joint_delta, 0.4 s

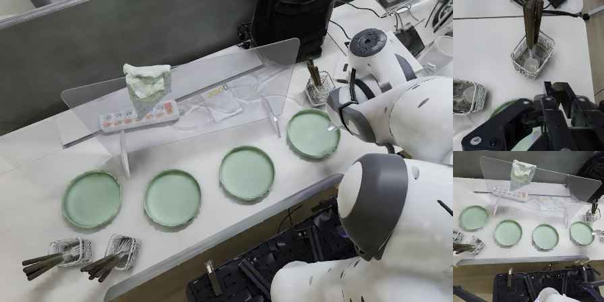R joints -27 3 -19 -132 -42 149 -98, 380 -455 283, -4 -50 -86, -100 7 0, 15. Camera 138 173 1039, 34 -17 -92, -45 -89 0

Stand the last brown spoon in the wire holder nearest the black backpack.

R499572454575278556651485
